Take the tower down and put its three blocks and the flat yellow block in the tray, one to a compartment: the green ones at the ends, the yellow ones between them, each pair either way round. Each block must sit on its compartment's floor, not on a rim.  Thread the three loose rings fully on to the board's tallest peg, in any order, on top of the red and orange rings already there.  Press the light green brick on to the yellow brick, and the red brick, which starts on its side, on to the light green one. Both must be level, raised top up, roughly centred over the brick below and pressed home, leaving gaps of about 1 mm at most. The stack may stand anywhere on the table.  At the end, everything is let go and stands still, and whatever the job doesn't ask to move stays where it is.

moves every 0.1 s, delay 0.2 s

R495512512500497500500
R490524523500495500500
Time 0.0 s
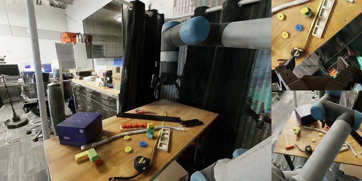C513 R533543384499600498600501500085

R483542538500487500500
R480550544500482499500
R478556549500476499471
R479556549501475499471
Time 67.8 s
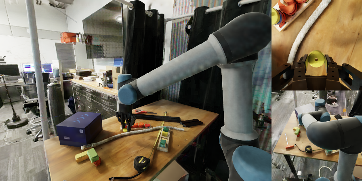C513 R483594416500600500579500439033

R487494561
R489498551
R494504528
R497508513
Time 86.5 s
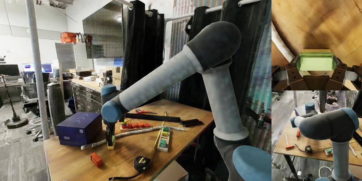C513 R464608398499600500499500400060

hold
hold
R499496499500500500517
R499492499500500500517
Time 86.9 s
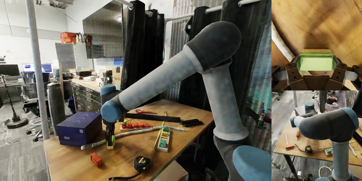C513 R464608398500600500499500400060

R498481496498496504517
R496471492497493508513
R491470478491480520500
R487475467487470529500
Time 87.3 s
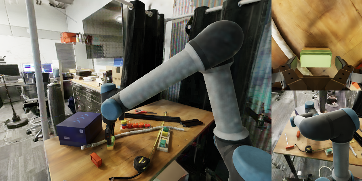C513 R463603397496600498503498400077

R486486462485464534500
R487493464486466533500
R489500465487468530500
R490501465487469529500
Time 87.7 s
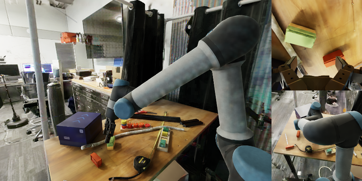C513 R457597384464590474543492410077

R491502468489474524500
R492503471491479520500
R496503483497492507500
R500503495501502498500
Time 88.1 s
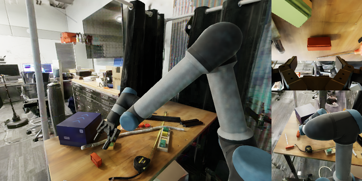C513 R453597372450569448573501432077

R502502502502505494500
R501502501501502498500
hold
hold
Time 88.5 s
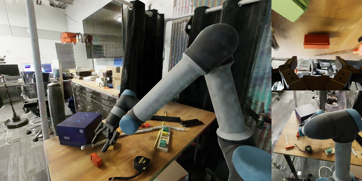C513 R453597371451571449572500431077

hold
hold
R496512495
R492523490
R494528493
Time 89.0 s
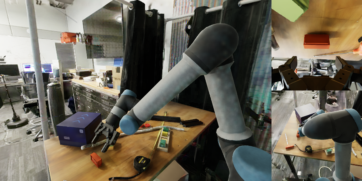C513 R453598371451571449572500431077

R500525499
R502518502
R501513500
R501510500
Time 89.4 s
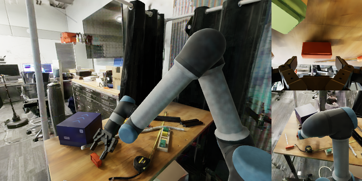C513 R451607370451571449572500431077

R501512500
R501509500
R500505500
R501502500
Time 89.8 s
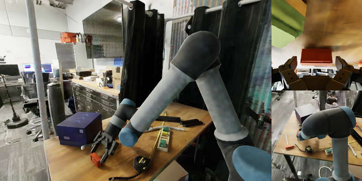C513 R451610370451571449572500431077

R501502500
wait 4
R500500500499500500460
R500499500499500500460
R500494500500500500460
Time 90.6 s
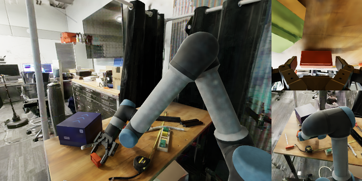C513 R451611369451571449572500431076

R499490500500500500460
R500478501501497500460
R500468502502494501460
R501459508506481504490
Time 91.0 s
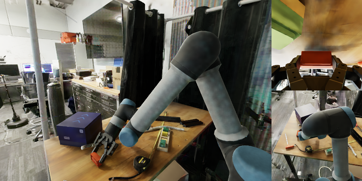C513 R452608369452571448572499431060

R501459512509469505490
R502471517513454507490
R503485518515448508490
R504493519515447509490
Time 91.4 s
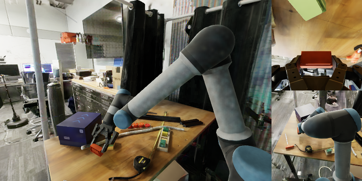C513 R453596373468575442591508460060

R504493519515450508490
R504493518514453507490
R503494518514453507490
R503494519513453507490
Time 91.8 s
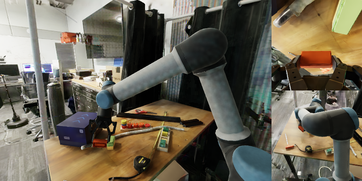C513 R455594380499585447595518526060

R503495519513453507490
R503495519514454506490
R502496519514454506490
R502495520514454507490
